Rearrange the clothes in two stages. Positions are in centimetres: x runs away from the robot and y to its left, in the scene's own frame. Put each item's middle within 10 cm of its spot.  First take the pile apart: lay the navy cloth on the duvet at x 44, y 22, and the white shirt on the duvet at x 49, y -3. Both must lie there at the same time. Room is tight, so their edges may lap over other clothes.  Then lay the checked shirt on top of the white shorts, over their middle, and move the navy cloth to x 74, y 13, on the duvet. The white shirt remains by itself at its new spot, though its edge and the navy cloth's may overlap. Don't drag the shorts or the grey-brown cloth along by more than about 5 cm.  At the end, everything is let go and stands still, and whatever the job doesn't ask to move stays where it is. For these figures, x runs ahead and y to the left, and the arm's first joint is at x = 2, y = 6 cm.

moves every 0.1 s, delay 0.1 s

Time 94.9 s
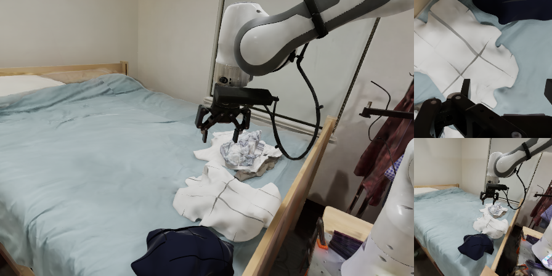C524 R516572399499600502403499475088e615463343

R499499455
R497499451
R500499459
R499500458
R499500457501502499500
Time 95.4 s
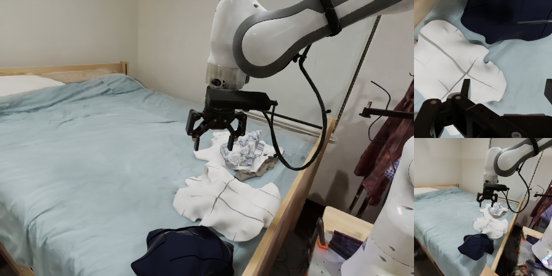C524 R511571384498600500403499474088e616463340

R497499452
R500500460
R499499461501502499500
R499498464
R498498466
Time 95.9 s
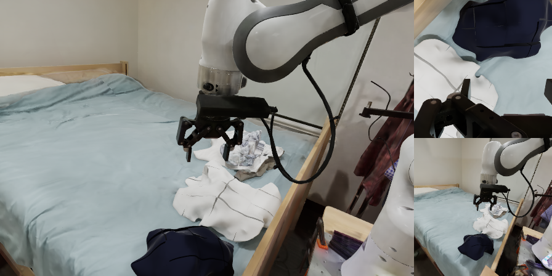C524 R507571368499600500403499474088e616463338

R498497468500502500500
R499498474
R501498479
R502499483
R502499485
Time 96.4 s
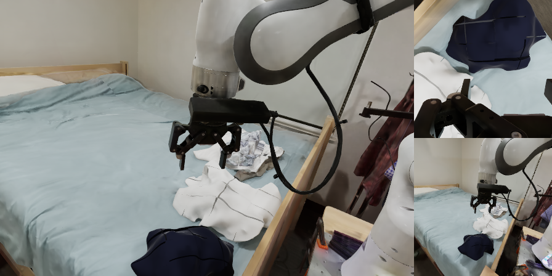C524 R505570359499600499403498474088e616463337

R502500486
R502500487
R502500487
R502501487
R503501490
